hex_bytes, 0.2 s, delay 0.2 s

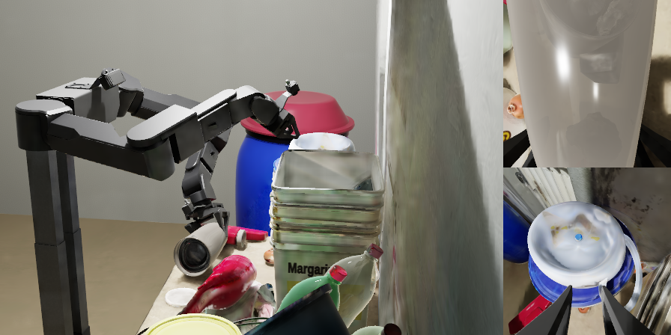R 108 483 1748, 65 62 44, 47 13 -87, 31. L -111 824 1833, 32 79 -52, -84 49 22, 79. Camera 882, 0 31 95, 100 0 0

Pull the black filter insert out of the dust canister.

6268365EA8E48C3761A388008008008008008009F8
